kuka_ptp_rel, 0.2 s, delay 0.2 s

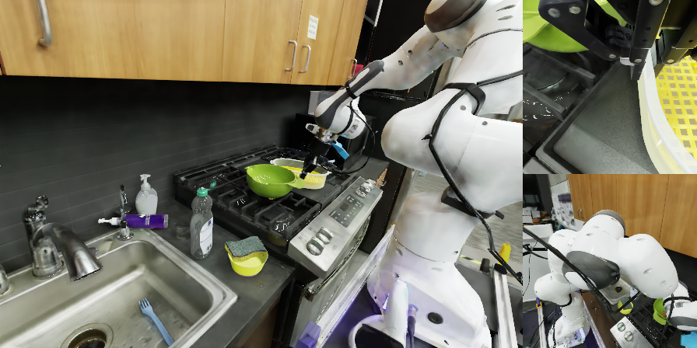R joints -89 35 45 -126 -13 154 -74, 460 -341 293, 26 19 -95, 59 -80 0, 11. Camera 12 539 687, 55 -74 -39, -77 -63 11

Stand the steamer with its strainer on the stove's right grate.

PTP_REL {A1 0.00, A2 -0.08, A3 -0.01, A4 -0.13, A5 -0.06, A6 0.12, A7 0.15}
GRIP(0.0)
